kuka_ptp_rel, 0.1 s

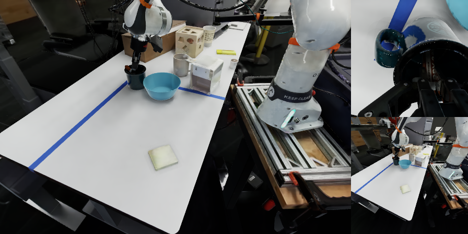R joints -36 33 6 -116 23 164 -54, 572 -324 82, 30 1 -95, -2 100 0, 16. Camera 404 509 535, -3 -73 -68, -100 4 1

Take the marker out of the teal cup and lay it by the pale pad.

PTP_REL {A1 0.01, A2 -0.24, A3 -0.04, A4 0.19, A5 -0.08, A6 -0.46, A7 0.07}
GRIP(0.0)
